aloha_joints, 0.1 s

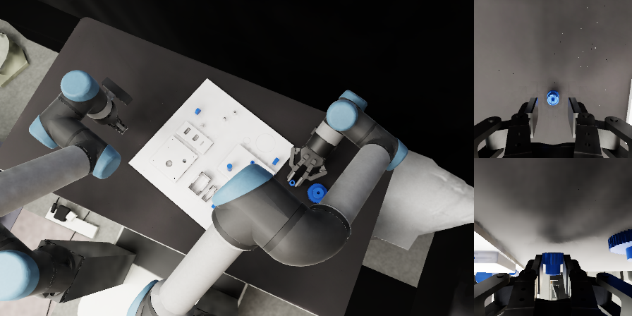R joints -200 -37 66 -60 -94 -3, 533 -319 31, -82 22 -52, -26 -97 0, 19. L joints -195 -78 126 -138 -90 2, 471 259 53, 0 0 -100, -30 -96 0, 30. Camera 269 -231 1130, 22 9 -97, 39 -92 0
[-3.411, -1.358, 2.197, -2.407, -1.572, 0.031, 0.35, -3.486, -0.648, 1.151, -1.050, -1.643, -0.051, 0.23]

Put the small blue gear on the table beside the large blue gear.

[-3.411, -1.358, 2.197, -2.407, -1.572, 0.031, 0.35, -3.483, -0.638, 1.145, -1.043, -1.646, -0.047, 0.00]
